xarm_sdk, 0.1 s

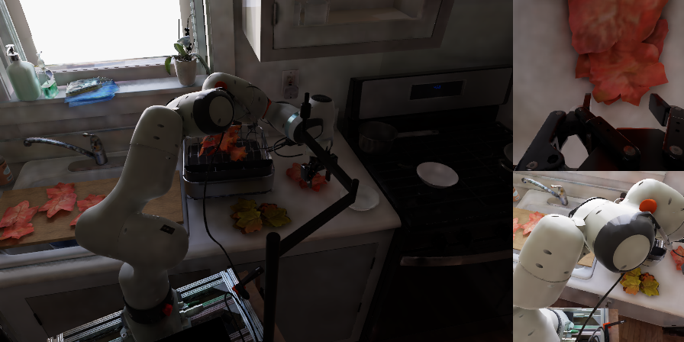R 241 -677 35, -5 -5 -100, 1 -100 5, 75. Camera -635 10 936, 71 -35 -61, -44 -90 1
arm.set_servo_cartesian([240.8, -676.5, 35.5, 177.0, 3.1, 0.5])
arm.set_gripper_position(731)

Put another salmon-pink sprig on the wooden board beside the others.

arm.set_servo_cartesian([239.7, -674.7, 35.2, 176.2, 3.0, 0.9])
arm.set_gripper_position(409)
